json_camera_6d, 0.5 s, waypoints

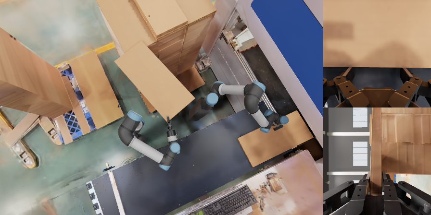R 55 95 1539, -20 -96 20, 0 20 98, 18. L 1132 172 1929, 0 20 98, -91 40 -8, 85. Camera 1941, 0 -20 -98
{"right": {"position": [0.055, 0.095, 1.539], "rotation": [0.980, -0.197, 0.042, -0.001, 0.205, 0.979], "gripper": 0.018}, "left": {"position": [1.132, 0.172, 1.929], "rotation": [0.410, 0.893, -0.184, -0.912, 0.402, -0.083], "gripper": 0.085}}

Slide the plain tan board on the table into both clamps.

{"right": {"position": [0.055, 0.095, 1.539], "rotation": [0.980, -0.197, 0.040, 0.001, 0.206, 0.979], "gripper": 0.000}, "left": {"position": [1.144, 0.201, 1.924], "rotation": [0.415, 0.891, -0.185, -0.910, 0.407, -0.083], "gripper": 0.085}}
